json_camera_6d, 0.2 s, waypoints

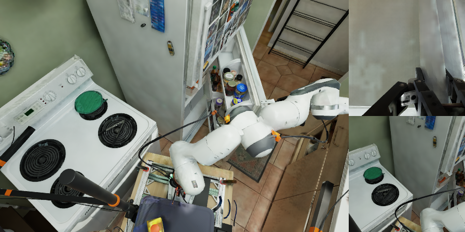R 559 -60 1100, -66 -4 75, -53 73 -43, 30. Camera 1138, 0 -51 -86
{"arm": {"position": [0.559, -0.060, 1.100], "rotation": [0.535, 0.678, 0.505, -0.526, 0.735, -0.429], "gripper": 0.030}}

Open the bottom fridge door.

{"arm": {"position": [0.557, -0.056, 1.097], "rotation": [0.529, 0.680, 0.508, -0.526, 0.732, -0.432], "gripper": 0.000}}
